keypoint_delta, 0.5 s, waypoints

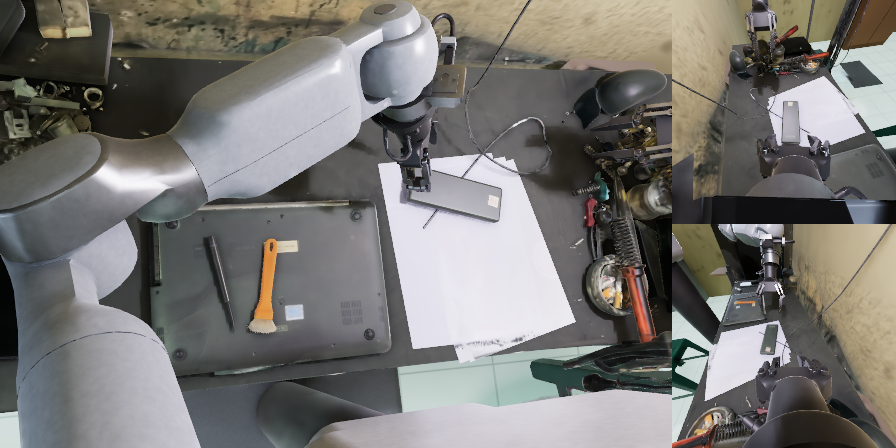R 600 700 310, -71 71 5, 8 1 100, 43. L 336 745 265, 55 83 -11, -16 -2 -99, 80. Camera 846, 24 95 21, 97 -25 0

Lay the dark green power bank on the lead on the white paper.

R501498500501501497503500506 L488490503503500496502500506
